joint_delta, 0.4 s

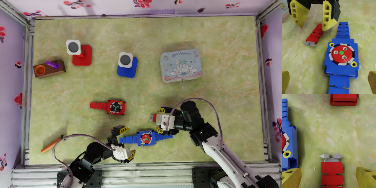R joints 26 95 39 0 -40 -46, 262 -59 46, 10 76 -65, 99 -11 2, 64. L joints -35 68 9 28 33 28, 179 67 77, 27 -85 -45, -96 -23 -14, 92. Camera 307 20 862, 9 0 -100, -2 -100 0

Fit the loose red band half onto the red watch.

R499530483577490513500 L500500500500500500501
